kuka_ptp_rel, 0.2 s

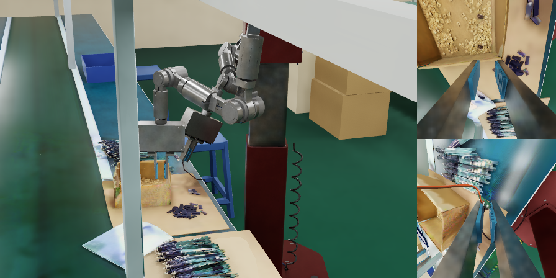R joints 124 -94 -14 75 6 -65 -19, 264 -15 62, 43 22 -87, -70 -53 -48, 8. L joints -97 -92 131 -96 -2 103 45, 321 251 111, 2 1 -100, -100 -6 -2, 22. Torso joints 272. Base. Camera 132 1939 845, 2 -94 -34, -100 -3 0

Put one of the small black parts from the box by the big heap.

R: GRIP(2.4)
L: PTP_REL {A1 -3.01, A2 -3.66, A3 -1.35, A4 3.62, A5 0.21, A6 1.09, A7 6.63}
L: GRIP(22.4)
